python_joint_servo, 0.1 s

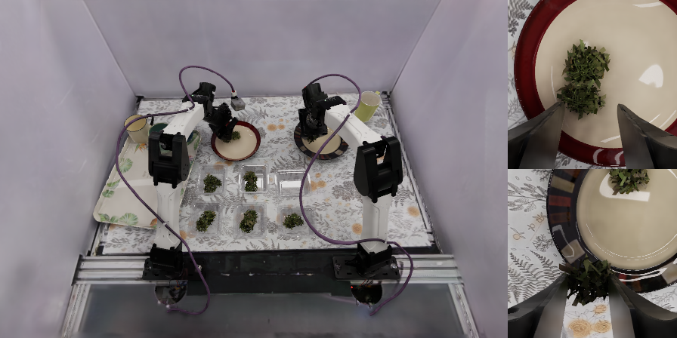R joints 19 119 102 -45 8 11, 461 -164 106, 48 1 -88, 10 -99 4, 35. L joints -10 136 117 -48 28 44, 515 155 61, 27 -52 -81, -87 -50 3, 48. Camera -183 28 944, 51 2 -86, 0 -100 -2
right.servo_j([0.332, 2.082, 1.785, -0.794, 0.133, 0.196])
right.gripper.move(0.035)
left.servo_j([-0.181, 2.369, 2.049, -0.830, 0.481, 0.760])
left.gripper.move(0.048)

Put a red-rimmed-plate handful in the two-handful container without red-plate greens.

right.servo_j([0.462, 1.861, 1.518, -0.715, 0.091, 0.145])
right.gripper.move(0.032)
left.servo_j([-0.169, 2.404, 1.994, -0.725, 0.483, 0.766])
left.gripper.move(0.047)
